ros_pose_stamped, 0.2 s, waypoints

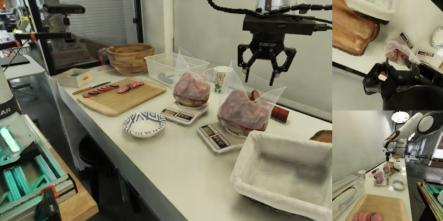R 579 -420 198, -2 2 -100, -39 92 3, 62. Camera 1 -667 416, 59 66 -47, 73 -68 -3
pose: {position: {x: 0.5786, y: -0.4202, z: 0.1980}, orientation: {x: 0.200, y: -0.980, z: -0.013, w: 0.009}}
gripper: {position: 0.0619}

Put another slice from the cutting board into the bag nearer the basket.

pose: {position: {x: 0.5790, y: -0.4228, z: 0.2018}, orientation: {x: 0.195, y: -0.981, z: -0.001, w: 0.004}}
gripper: {position: 0.0613}
